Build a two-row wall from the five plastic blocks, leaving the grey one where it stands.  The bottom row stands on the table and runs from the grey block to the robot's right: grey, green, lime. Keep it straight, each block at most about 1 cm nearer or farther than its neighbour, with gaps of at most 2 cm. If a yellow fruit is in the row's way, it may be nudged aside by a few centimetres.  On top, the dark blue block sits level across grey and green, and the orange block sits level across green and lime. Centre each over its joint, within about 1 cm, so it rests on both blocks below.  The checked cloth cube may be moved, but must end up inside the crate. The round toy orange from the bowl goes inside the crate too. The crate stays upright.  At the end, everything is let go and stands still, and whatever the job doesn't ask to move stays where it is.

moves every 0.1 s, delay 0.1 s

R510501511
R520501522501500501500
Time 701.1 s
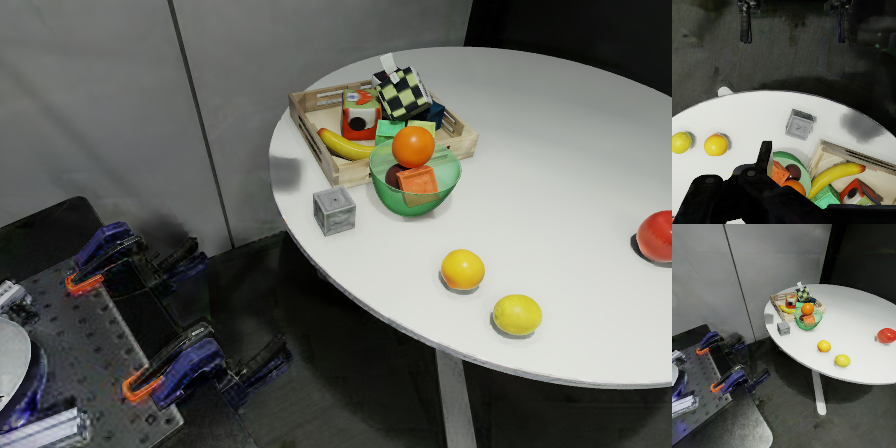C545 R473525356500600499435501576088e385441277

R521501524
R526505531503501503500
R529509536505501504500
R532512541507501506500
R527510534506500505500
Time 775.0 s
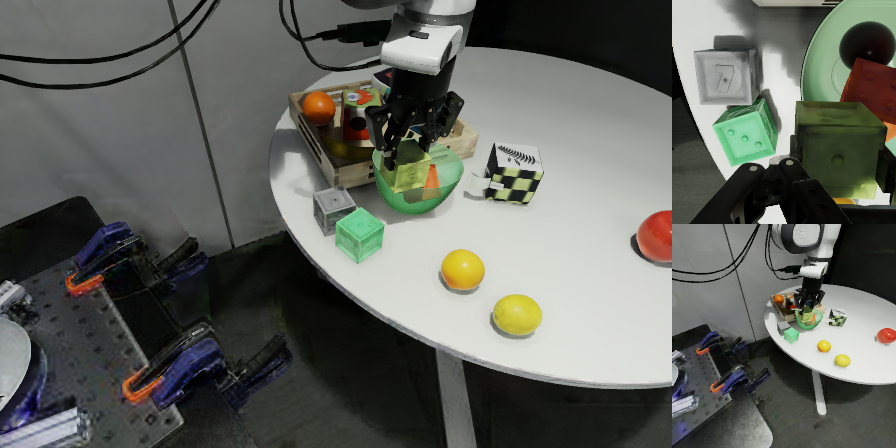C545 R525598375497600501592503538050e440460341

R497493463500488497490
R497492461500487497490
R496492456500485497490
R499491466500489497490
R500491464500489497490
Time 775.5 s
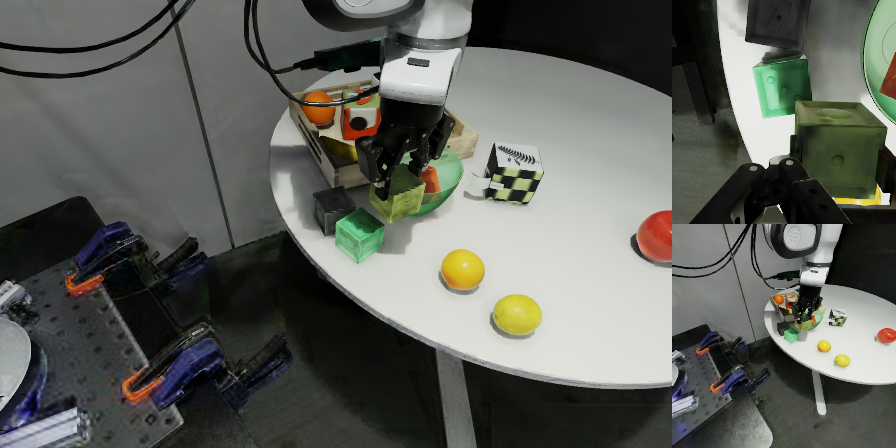C545 R521598362497600500586503552050e439455335

R501491462500488497490
R503492461500489497490
R509506471500492497490
R516519484500494497490
R519531499500496497490
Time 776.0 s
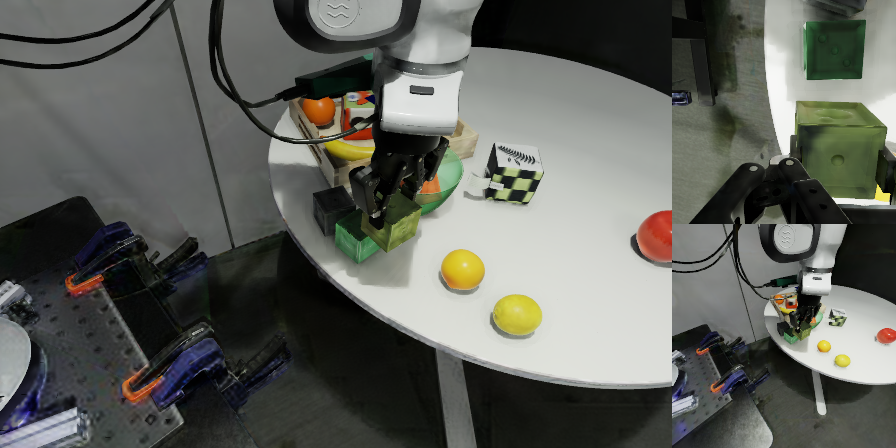C545 R518598349497600500578502563050e439451328

R521539508499498497490
R521533508499500497490
R522533508498501497490
R522531507499501497490
R522527506499501497490
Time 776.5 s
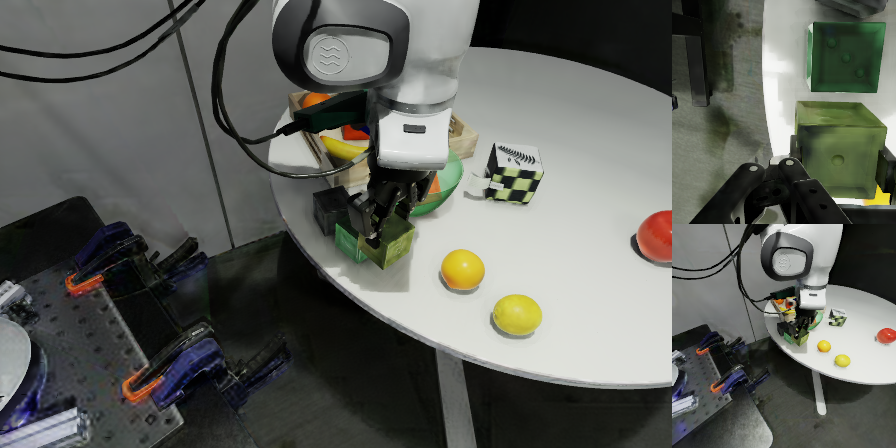C545 R517608349497600501575502566050e444456332

R520525504500501497490
R518522503500501497490
R517519503500501497490
R516516503500501497490
R517512503500501497490
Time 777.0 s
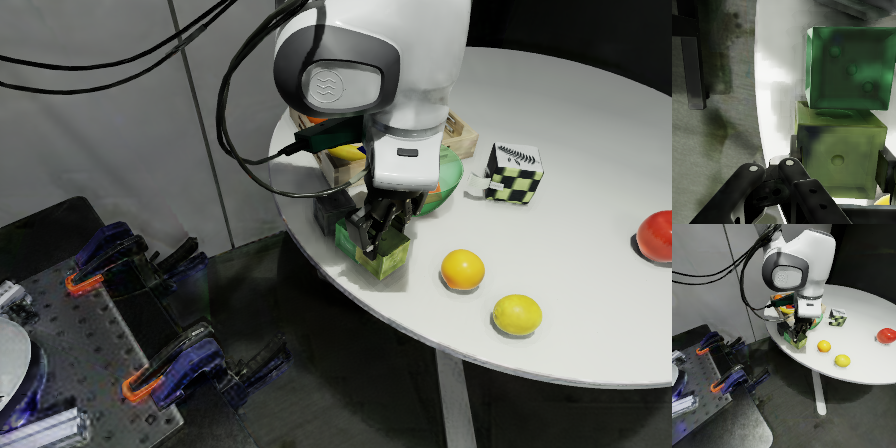C545 R517616351497600501575502566050e448461335

R516511502500501497490
R515510501500501497490
R513511500500501497490
R513511500
R513509499
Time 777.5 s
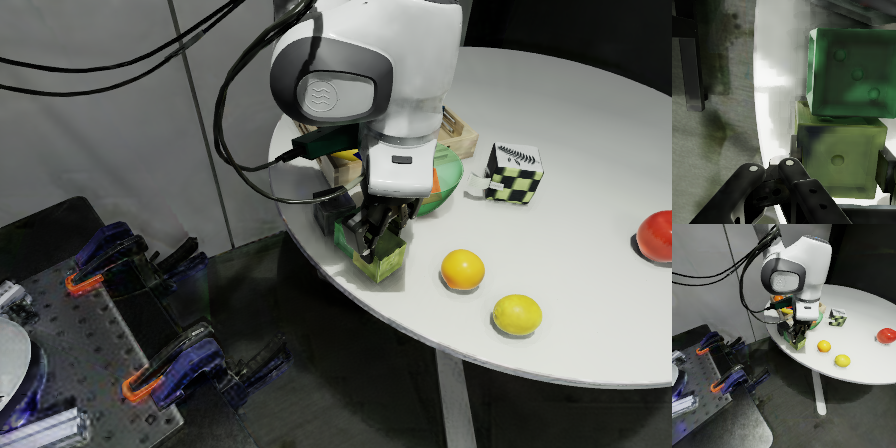C545 R516618352497600501575502566050e449462336

R514507499
R515505499
R515504499
R516504499
R514504499
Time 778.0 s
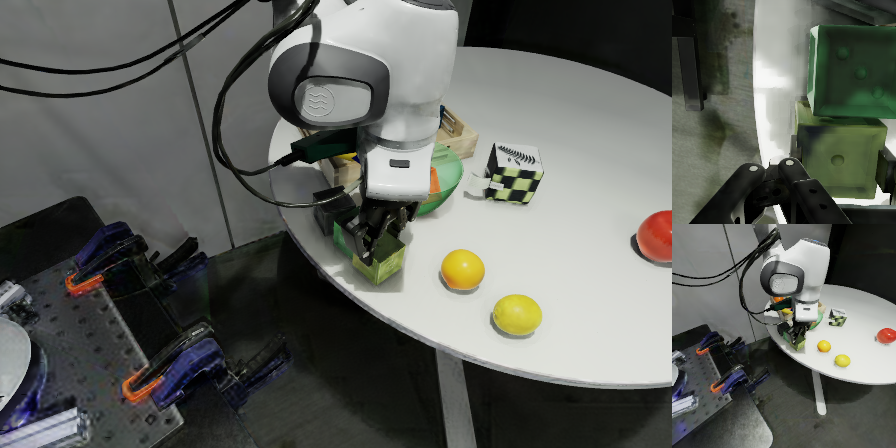C545 R516619351498600501575501566050e450463337

R511504501
R507503502
R503502502
hold
hold
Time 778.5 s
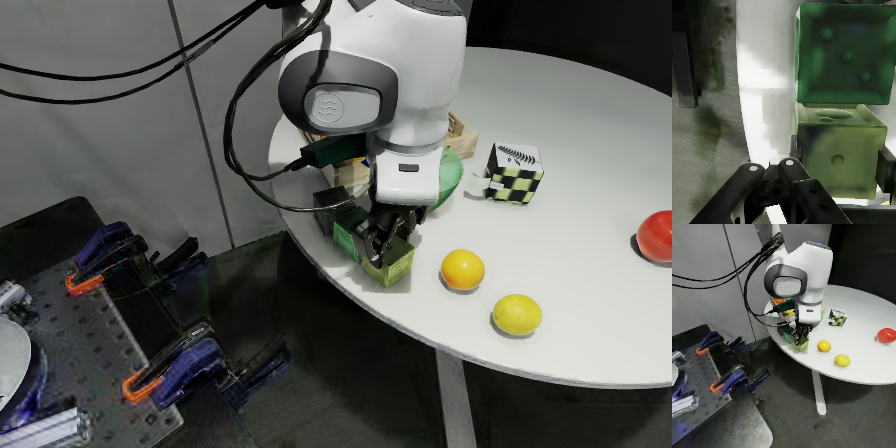C545 R520621351500600501576500565050e451465337

hold
hold
R499499500500500500518
R499499500500500500518
R499500500500500500518
R499500500500500500512
